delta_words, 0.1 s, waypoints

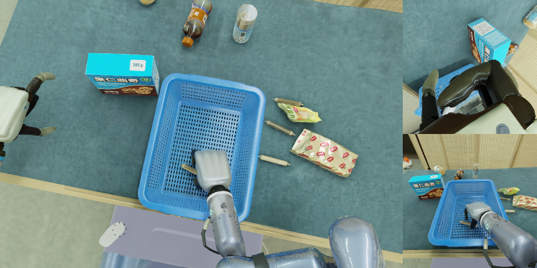R 4 784 73, -63 77 -8, -10 3 99, 33, tips -30 99 112, -48 126 134, -43 83 84, -52 90 63, -65 85 49. L -321 624 209, 60 72 34, 14 -52 84, 106, tips 14 67 141, 28 160 148, 27 82 90, 50 87 92, 55 81 62. Camera 805, 3 97 22, 100 -3 0

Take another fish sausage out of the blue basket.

R down 5 tipaway 0 open 7t500500500i500499500
